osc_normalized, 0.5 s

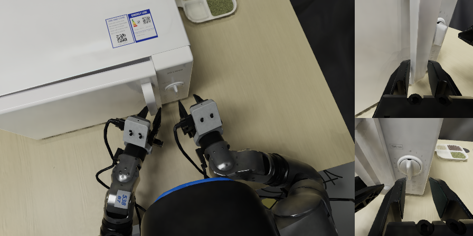R 278 -49 150, 94 16 -31, 17 -99 0, 33. L 289 33 115, 81 -54 -23, -55 -84 2, 24. Camera 109 22 708, 24 -6 -97, -26 -97 0

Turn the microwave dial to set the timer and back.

[-0.002, 0.005, 0.002, -0.001, 0.020, -0.027, 0.17, 0.011, -0.001, -0.003, -0.001, -0.010, -0.004, 1.00]
